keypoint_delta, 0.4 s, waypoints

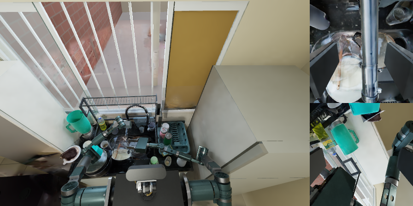R -213 1100 459, -99 7 10, -12 -48 -87, 80. L -283 1118 631, 0 97 25, 100 0 0, 50. Camera 1544, 1 76 65, 100 -1 0

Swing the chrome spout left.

R500500500 L506522502500501499500501499
